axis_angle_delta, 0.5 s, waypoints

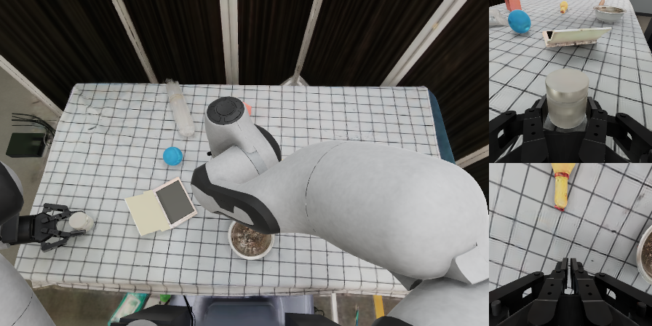R 472 40 100, 0 0 -100, -94 -34 0, 5. L 311 485 35, 26 -84 -47, -95 -31 2, 45. Camera 204 -8 830, 38 2 -92, 6 -100 1

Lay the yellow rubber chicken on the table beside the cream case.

right position: 3.4 -7.1 0.0; rotation: 0.28 -0.20 0.94 0.4; gripper: 7.2
left position: 0.6 -3.7 1.1; rotation: 0.90 -0.02 -0.44 6.2; gripper: 0.5
